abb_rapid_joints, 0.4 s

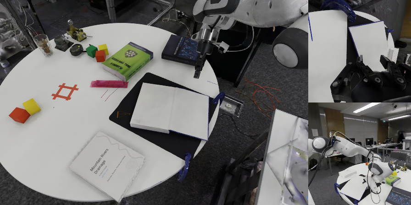R joints -13 52 -30 -79 49 86 -61, 558 -227 110, -11 67 -74, -6 74 67, 54. Camera 426 440 765, 29 -52 -80, -87 -49 0
MoveAbsJ [-13.1,52.2,-29.9,-79.4,49.2,85.7,-61.3], vmax, fine, tool0;
g_MoveTo 53.9;

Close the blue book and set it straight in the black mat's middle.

MoveAbsJ [-18.5,60.4,-26.9,-66.1,50.9,79.5,-57.3], vmax, fine, tool0;
g_MoveTo 53.6;
